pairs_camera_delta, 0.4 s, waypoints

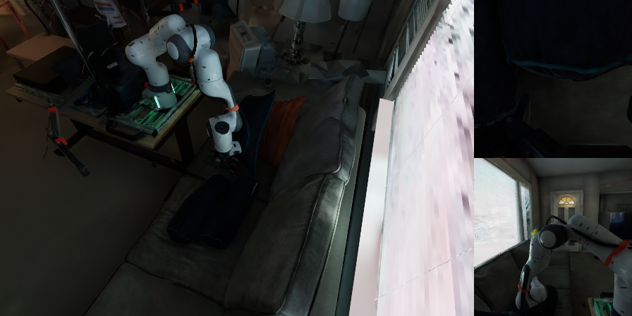R -67 75 1455, 0 63 77, -86 -40 32, 88. Camera 1449, 0 -64 -77

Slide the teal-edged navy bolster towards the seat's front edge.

position x=-3 y=+42 z=+35 rotation rx=+0.0 ry=+0.0 rz=-0.6
